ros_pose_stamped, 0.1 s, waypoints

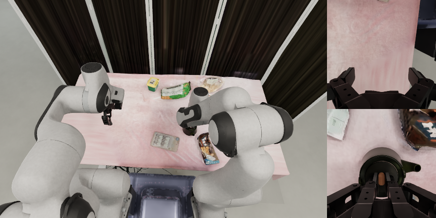R 420 -167 75, 0 0 -100, -100 -1 0, 10. L 324 262 299, -1 0 -100, -100 -2 1, 85. Camera -139 -3 1093, 54 1 -84, 4 -100 1
right_pose: {position: {x: 0.4201, y: -0.1670, z: 0.0747}, orientation: {x: -0.712, y: 0.702, z: 0.000, w: 0.002}}
right_gripper: {position: 0.0104}
left_pose: {position: {x: 0.3236, y: 0.2620, z: 0.2992}, orientation: {x: 0.713, y: -0.701, z: -0.004, w: 0.001}}
left_gripper: {position: 0.0849}

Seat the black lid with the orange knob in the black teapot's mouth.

right_pose: {position: {x: 0.4199, y: -0.1670, z: 0.0747}, orientation: {x: -0.713, y: 0.702, z: -0.001, w: 0.002}}
right_gripper: {position: 0.0002}
